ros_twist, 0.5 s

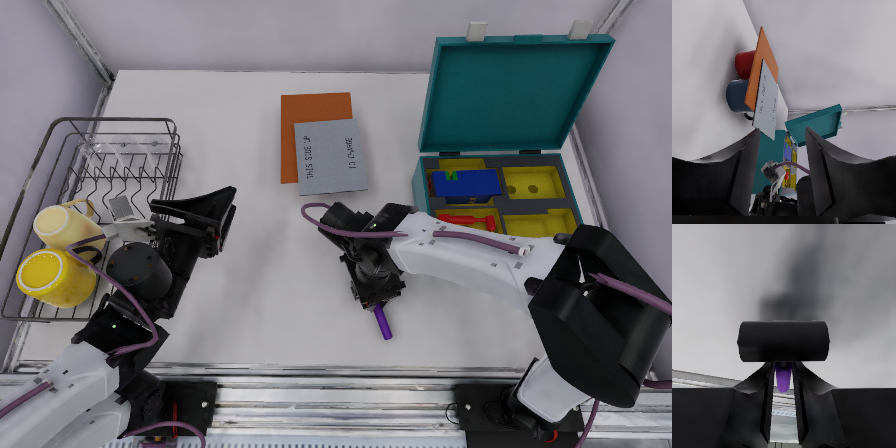R 173 -70 25, 4 2 -100, 35 -94 -1, 16. L 294 178 186, 98 -17 -12, 8 -23 97, 45. Camera -1 0 728, 43 0 -90, 1 -100 0

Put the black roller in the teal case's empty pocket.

right_twist: {linear: {x: 0.080, y: -0.079, z: 0.183}, angular: {x: 0.45, y: -0.34, z: -0.79}}
right_gripper: {position: 0.000}
left_twist: {linear: {x: 0.000, y: 0.000, z: 0.000}, angular: {x: 0.00, y: 0.00, z: 0.00}}
left_gripper: {position: 0.044}
